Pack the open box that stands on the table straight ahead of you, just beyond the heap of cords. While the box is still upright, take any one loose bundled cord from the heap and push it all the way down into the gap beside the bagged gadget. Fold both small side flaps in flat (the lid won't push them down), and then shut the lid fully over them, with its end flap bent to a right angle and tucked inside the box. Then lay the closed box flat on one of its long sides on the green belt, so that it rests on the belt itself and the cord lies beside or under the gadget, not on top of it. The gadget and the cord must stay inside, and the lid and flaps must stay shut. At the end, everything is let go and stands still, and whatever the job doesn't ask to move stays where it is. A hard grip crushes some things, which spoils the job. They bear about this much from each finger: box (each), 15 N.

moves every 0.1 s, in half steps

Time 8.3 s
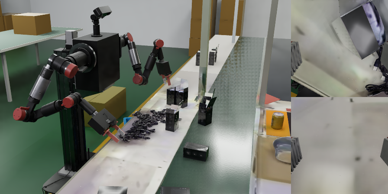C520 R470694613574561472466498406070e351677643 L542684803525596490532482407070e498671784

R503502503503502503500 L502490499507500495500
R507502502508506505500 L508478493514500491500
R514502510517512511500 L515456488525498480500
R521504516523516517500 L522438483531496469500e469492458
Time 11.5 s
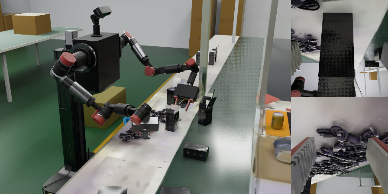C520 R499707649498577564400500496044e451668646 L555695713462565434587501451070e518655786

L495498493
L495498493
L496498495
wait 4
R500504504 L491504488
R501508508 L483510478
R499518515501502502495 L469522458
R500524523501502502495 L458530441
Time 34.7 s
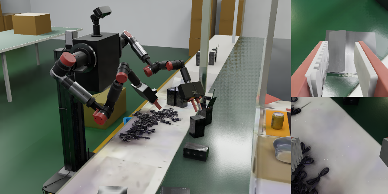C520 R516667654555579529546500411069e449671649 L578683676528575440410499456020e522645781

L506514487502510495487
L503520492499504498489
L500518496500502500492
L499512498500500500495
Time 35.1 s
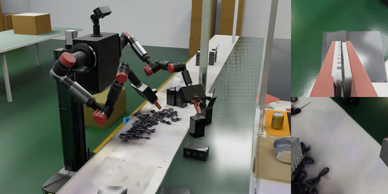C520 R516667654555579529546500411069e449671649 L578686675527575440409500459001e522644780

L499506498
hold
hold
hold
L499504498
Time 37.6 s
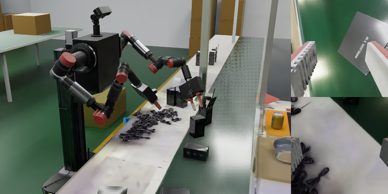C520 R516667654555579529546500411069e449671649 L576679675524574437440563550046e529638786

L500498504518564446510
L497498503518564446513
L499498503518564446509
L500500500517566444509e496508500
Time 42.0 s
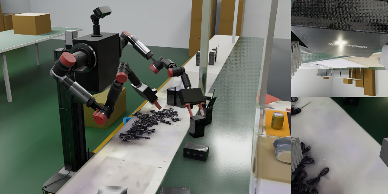C520 R516667654555579529546500411069e449671649 L576690673524569432591509541069e531640790

L497508499503500497500
L500506500503500497500
L500504500500500496500
L500504500
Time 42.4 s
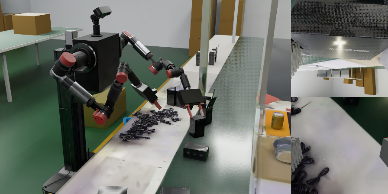C520 R516667654555579529546500411069e449671649 L576691673525569433591506541069e530641789

L500506500503500497500
L500504500e492512495
L500504500501500497500e490514497
L498506501
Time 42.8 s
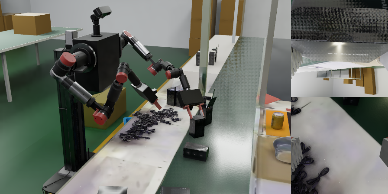C520 R516667654555579529546500411069e449671649 L576692673527570434591504541069e528643789

L500506500501500497500
L500506500500500496500
L500506500
L500506500501500497500
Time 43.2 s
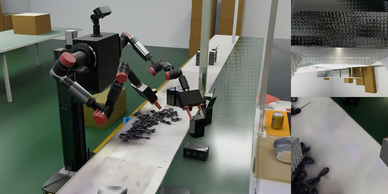C520 R516667654555579529546500411069e449671649 L576693673528569434591502541069e528644789

L500504500
L500506500
L500506500502500499500
L500504500
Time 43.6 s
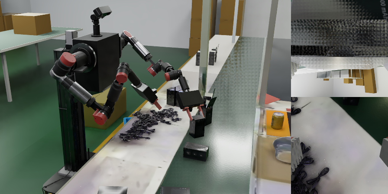C520 R516667654555579529546500411069e449671649 L576694673529570434591501541069e528644788

L500504500501500497500
L500506500
hold
hold
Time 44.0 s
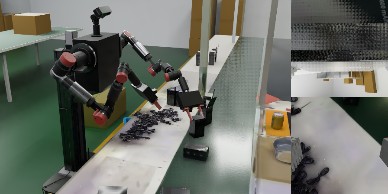C520 R516667654555579529546500411069e449671649 L576694673530570435591499541069e527645788

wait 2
L501514502
L501526502
L498532501
L500532500
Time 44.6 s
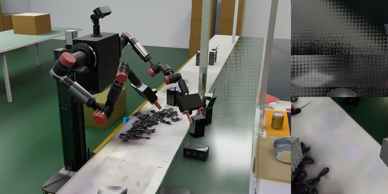C520 R516667654555579529546500411069e449671649 L576700673530570435591500541069e526646788

L500526500
L499518498
L500510500500500500495
L498506501500500500495
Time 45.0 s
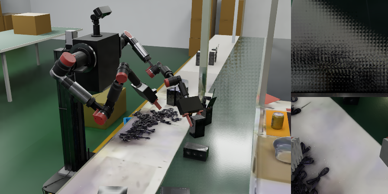C520 R516667654555579529546500411069e449671649 L576703673530570435591500541068e525647787

hold
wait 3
L500496500
L500492500
L500486500498496505500
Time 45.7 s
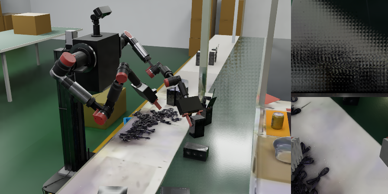C520 R516667654555579529546500411069e449671649 L575703673529570435591500542068e525648787

L502478499497490508500
L502474499492478518500
L504472499488468526500
L506478498484460532500
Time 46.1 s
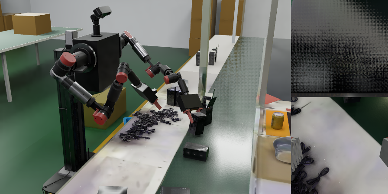C520 R516667654555579529546500411069e449671649 L576698674531570436579518559068e524648787

L506482498482456537500e471526479
L506486498483454539500e467524476
L501492497481452539500
L504496499480454537500
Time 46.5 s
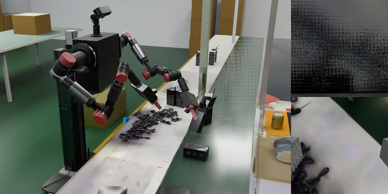C520 R516667654555579529546500411069e449671649 L577696674533571438544547577068e519652782

L506498498480454537500
L506500498480454537500
L504502499480454537500
L504504499480454537500
